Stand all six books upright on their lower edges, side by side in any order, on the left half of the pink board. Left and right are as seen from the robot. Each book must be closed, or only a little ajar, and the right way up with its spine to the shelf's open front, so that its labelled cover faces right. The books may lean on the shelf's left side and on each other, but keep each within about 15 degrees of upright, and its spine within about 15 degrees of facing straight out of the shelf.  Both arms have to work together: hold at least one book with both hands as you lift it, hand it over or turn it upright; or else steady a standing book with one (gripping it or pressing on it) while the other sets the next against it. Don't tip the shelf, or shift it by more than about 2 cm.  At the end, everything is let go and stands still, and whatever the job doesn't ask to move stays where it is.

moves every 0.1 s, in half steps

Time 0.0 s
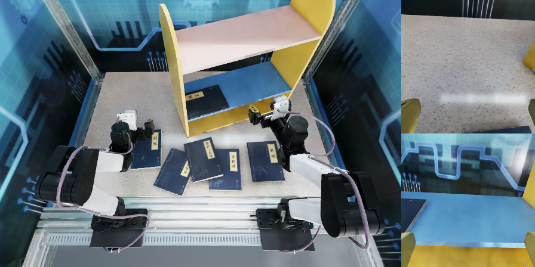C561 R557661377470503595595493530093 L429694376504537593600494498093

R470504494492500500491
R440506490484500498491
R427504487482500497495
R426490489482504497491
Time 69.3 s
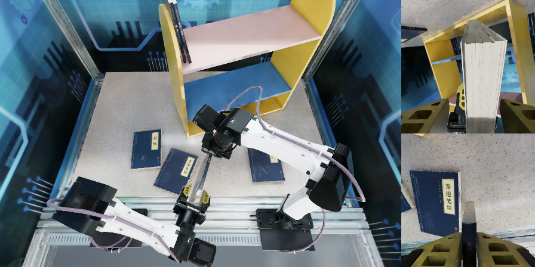C561 R505673330479596517591525468010 L496678297528527592410476535047

R520396534539498494491 L483488440498510501517
R524420519529498493491 L481496462497502503509
R532422511532496490491 L483504485496496507500
R535422509535492486491 L485508500496492507500
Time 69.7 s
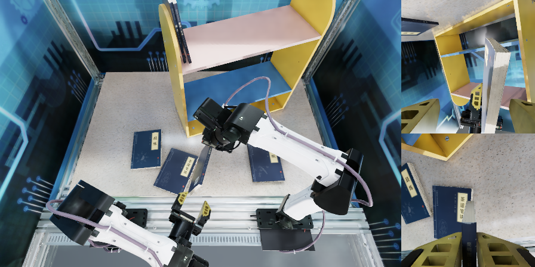C561 R506662333480592533591530472010 L495675291534526590411478540060

R528428510532492488491 L489510501496494507500
R528414512536490489491 L491512502481482470500
R534406513540492488491 L493512502468472434500
R532418513537492487491 L494512500465472429500
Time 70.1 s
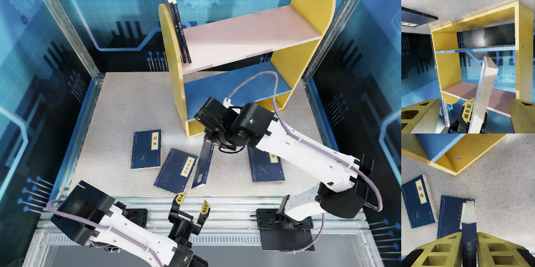C561 R508653333480587545593532479010 L494675291534525591408490537060

R532410511540492488491 L494514498461468413500
R536404512543492487491 L496514499456466401500
R532412511541492486491 L496514499460468409500
R534404513542494489491 L496514499457466404500
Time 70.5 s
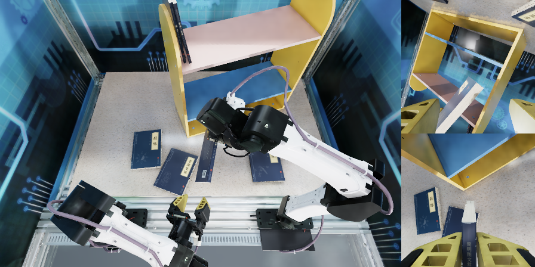C561 R510640333479577560594533490010 L494675291534525591412543521060

R536400514545496487491 L496514499455464397500
R534404513543496487491 L496512499457466406500
R534398511545496487491 L507520504460470433500
R538394512545498485491 L517528507463474461500
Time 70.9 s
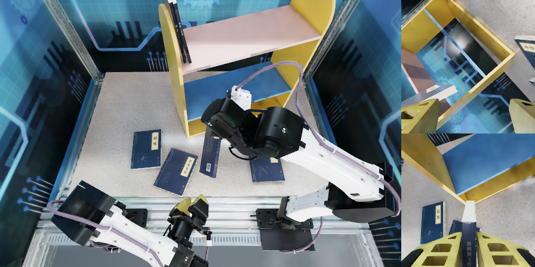C561 R511628333478565572595532499010 L494675292533526591435576502060

R536400512543498487491 L521532508464478478500
R536394512545498487491 L529536508463480484505
R536392512547500486491 L534540505462484488505
R532394511547500488491 L535538501463486490500
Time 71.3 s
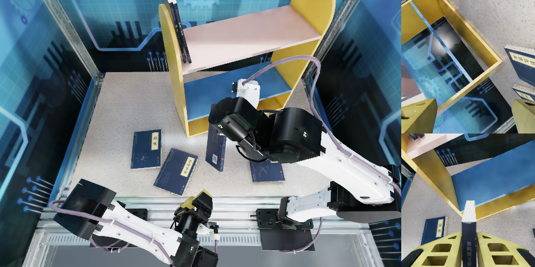C561 R514616333478553582596527508010 L496678294527535590441580486064

R529388514548500490491 L537538500463488492500
R525380515550502492491 L540538498461488492500
R521382516547502496491 L538538498463490492500
R516376517551502497491 L542540499462490494505
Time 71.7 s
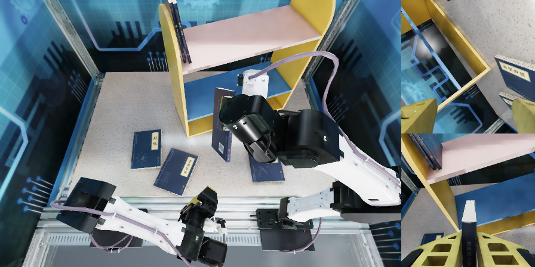C561 R516604334477538590597520516010 L500680296522546586445579472065

R518374519552502497491 L544542499460490494505
R516384519548502498491 L542538497465490493500
R509384519549500496491 L544538497463490492500
R502384523549500494491 L547538496461490492500
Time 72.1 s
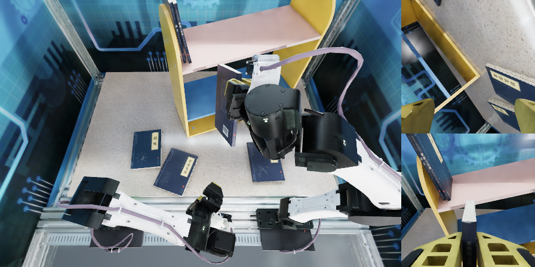C561 R517590335474518595596515523010 L504683298518556581448575460069

R498398522543500495491 L545536495463490492500
R497392526547500496491 L547538496461490492506
R499386529549498496491 L547540494459490491506
R500396523544498499491 L545538493463492490500
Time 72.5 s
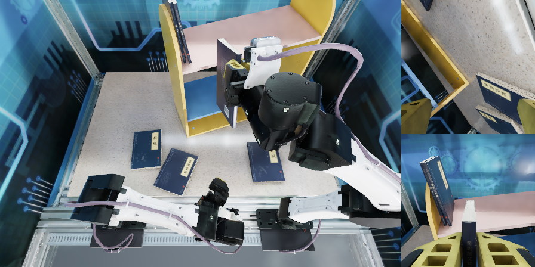C561 R516580338475504597597507525010 L507685300515565575452571448074

R492388521548492500491 L547540494461490490500
R484384523552488499491 L551544495459490489500
R484400521546488500491 L550540492463492490500
R472406528548486498491 L551546495460490487505
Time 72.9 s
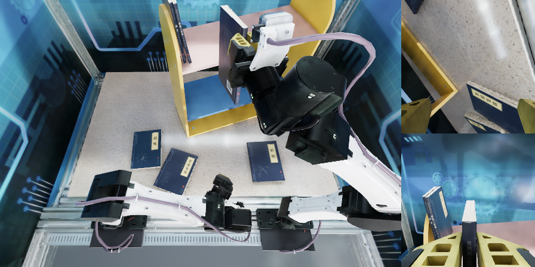C561 R517567342474484595596502527010 L511689302511574566457563436076

R453414537549484494491 L555552494456490486505
R438434556549486494491 L563560496452488485500
R431452558547486496491 L565560497454488486500
R442460540540486498491 L558550491460490485500
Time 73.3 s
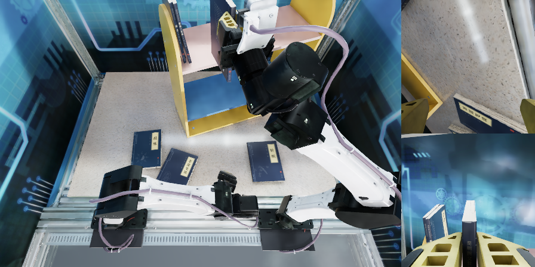C561 R512562351471473592596496529010 L515695305507582556463555425079

R454470531533486500491 L552542485467494485500
R465470522528488503491 L546536483469494485500
R473474522526492505491 L545532485473494485500
R473480522522494502491 L544530489475494485500
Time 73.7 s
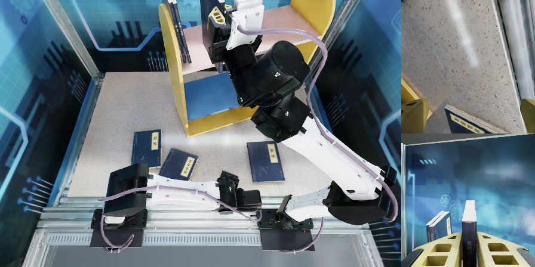C561 R506563356468465588594494532010 L518699305507588548466547419079

R474486520520494501491 L542528490477494486500
R476488519519496499491 L540526490479494486500
R479486517516496500491 L540524490481494487500
R481486516516496500491 L539522487481494487500
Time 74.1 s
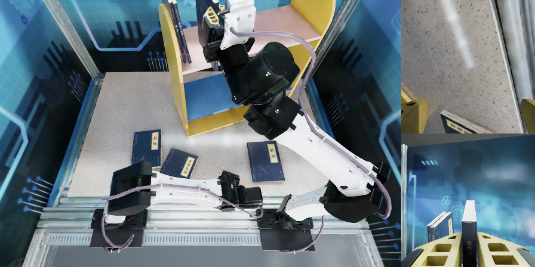C561 R504564359467464587594493533010 L519701305507589545467544416079

R481486516516496500491 L538522489481494487500
R483486516516496500491 L536522489481494487500
R484486512516496500491 L536520491483494487500
R487486509515496500491 L534518488485496486500
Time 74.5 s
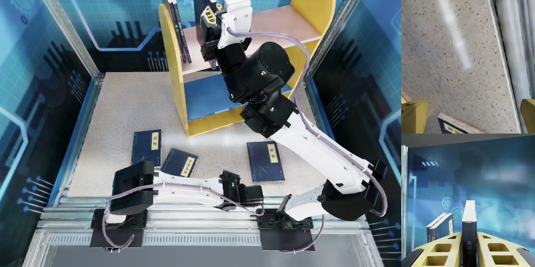C561 R503565361467462586594493533010 L520702306507590542469542415079

R488484505515498500491 L534516488485496486500
R491482504513498499491 L532514488487496486500
R490482506513498499491 L530514489487496488500
R490484506513498497491 L525512490488498491500
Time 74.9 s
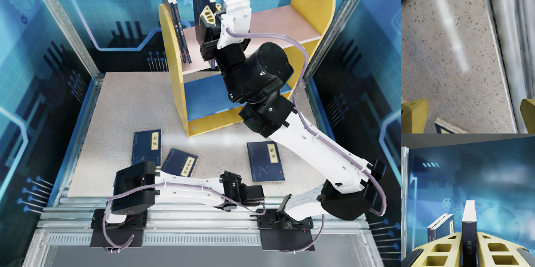C561 R502565361466461586594493534010 L522703305509591540471541413079

R493484504511498499491 L519508493492498492500
R498484499510498501491 L512504495495500495500
R503482495508498502491 L505500497
R506484493
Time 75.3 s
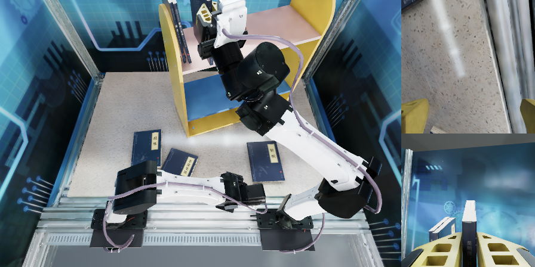C561 R501564362465458584593490534010 L524704304512592537473539412079

R505490497
R505494497
R504496499
R504496499
R504496499
R504496499
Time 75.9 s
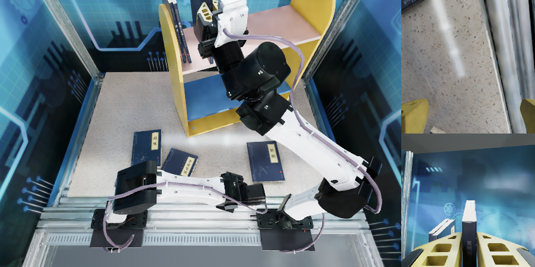C561 R501563361465457583593490534010 L524704304512592537473539412079

R504496499
hold
hold
hold
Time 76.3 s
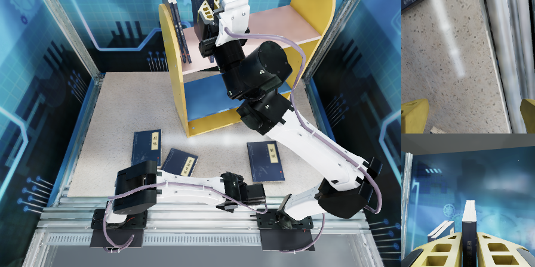C561 R502562361465456583594491534010 L524704304512592537473539412079

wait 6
R485514519502500501491
R471524538504500501491
R456532550506500502491
R442540553508498502491
R453526535508496502491
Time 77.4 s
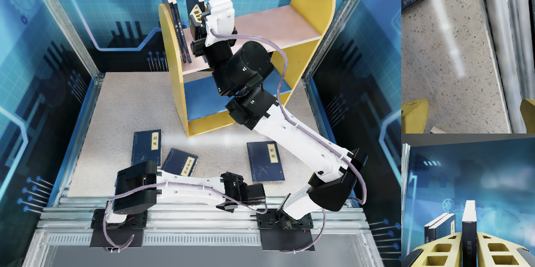C561 R496569369465458584594489533010 L524704304512592537473539412079

R462512517511496505491
R474498503513498507491
R473498501512498509491
R475502502509498506491
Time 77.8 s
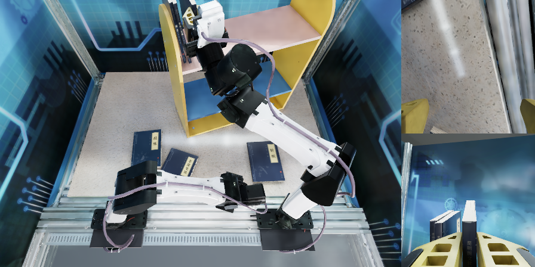C561 R493571371465456583594489534010 L524704304512592537472539412079

R474506503507500504491
R473506499508500502491
R474504497508500502491
R474504495508500502491
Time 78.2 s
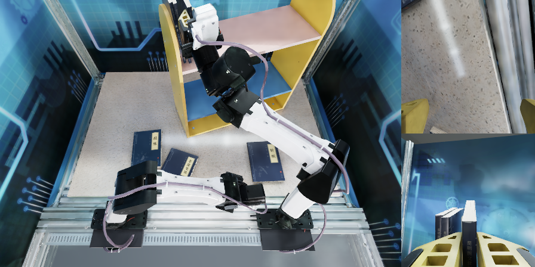C561 R490573373465456583593488534010 L524704304512592537472539412079

R476506496508500502491
R478508496506500502491
R481508495505500503491
R483510495
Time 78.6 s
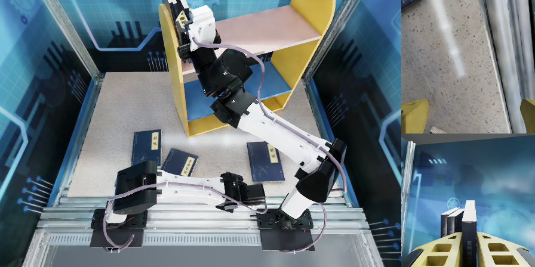C561 R489573372464455582593488534010 L524704304512592537472539412079

R485510496
R485512500
R485514500
R485516502
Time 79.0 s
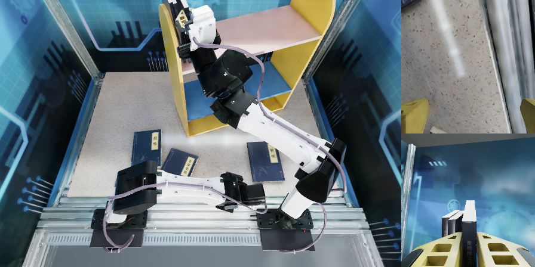C561 R489572372465454581593488534010 L524704304512592537472539412079

R485516502
R485516502
R489516501
R495512503
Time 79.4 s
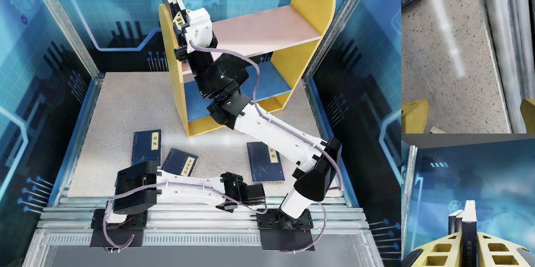C561 R487574372465453581593488534010 L524704304512592537472539412079

R499508502
R499506502
R499504502
hold
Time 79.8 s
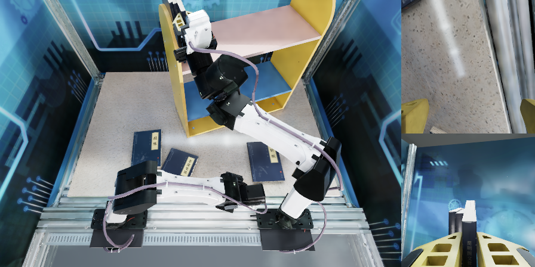C561 R487574372465453581594488533010 L524704304512592537472539412079

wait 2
R500500500501500498515
R501500498501500498515
R502500494501500498531
R501506490499500498519
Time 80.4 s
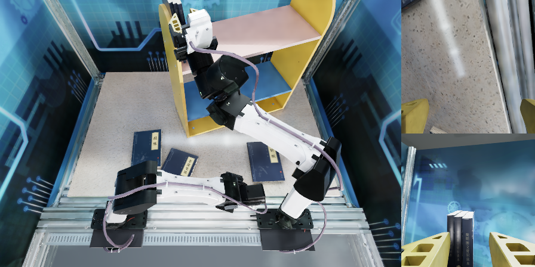C561 R487574372466452581594489533036 L524704304512592537472539412079

R508508471497498497526
R517506453497500497517
R540506434494502500511
R565496420492506508500
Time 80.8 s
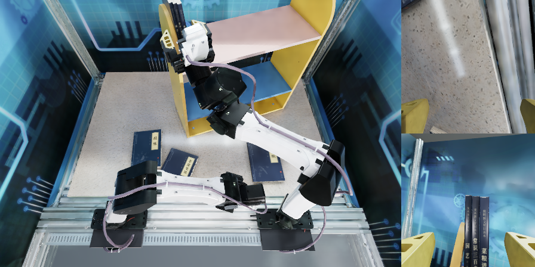C561 R485579367462456581592486535058 L524704304512592537472539412079

R567488435493508511500
R573506453486514515500
R573534474477518517500
R555546488477516510500
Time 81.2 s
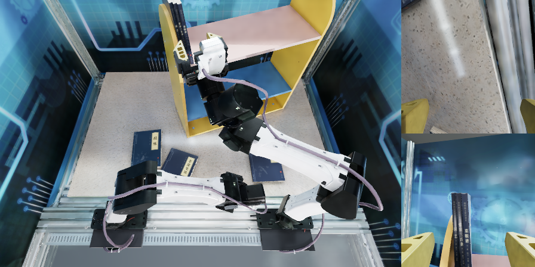C561 R494581357469459586595493531059 L524704304512592537472539412079

R557552495471516515505
R563558498466516518505
R561556498468514518500
R562564500464516517500
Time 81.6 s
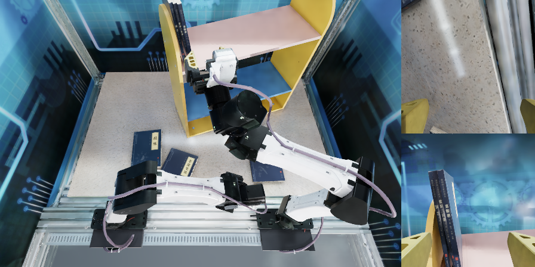C561 R502588357479467592597505524064 L524704304512592537472539412079

R562576502460516516500
R551578503461514513500
R553584502460514512505
R556590500458516511505
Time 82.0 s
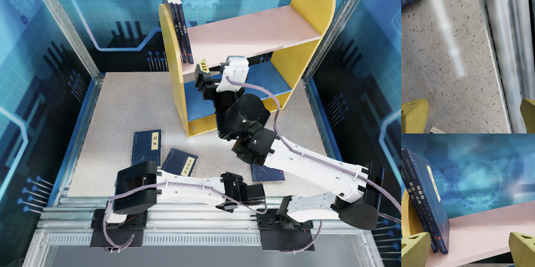C561 R509597357488480597597517515067 L524704304512592537472539412079

R552584499463514509500
R556590498460516510500
R560596499458518511500
R558590501461518508500
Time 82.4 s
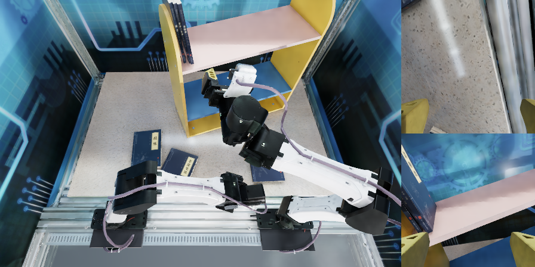C561 R514606357494495600596526508068 L524704304512592537472539412079

R565594499460518510505
R573596499458520510505
R569584498463520509500
R572586494460522510500
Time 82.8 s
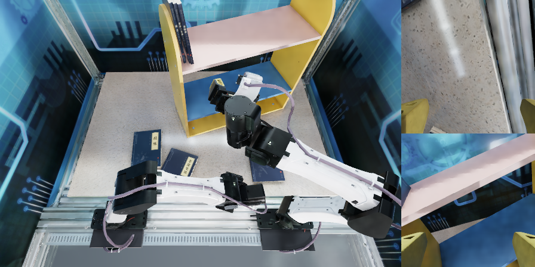C561 R520618357500512599595532496073 L524704304512592537472539412079

R575586491460522512500
R571570490465520514500
R571570488463518515505
R570572486462518517505
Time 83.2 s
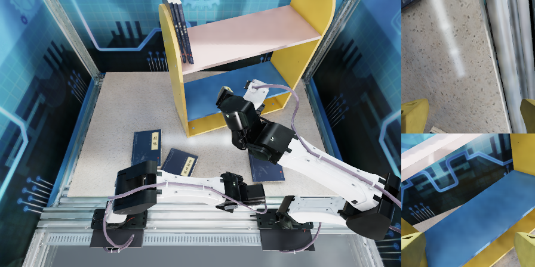C561 R528630358508528596591536482076 L524704304512592537472539412079

R566560485465516515500
R567564483465516515500
R569568481462518517500
R563560480465516515500
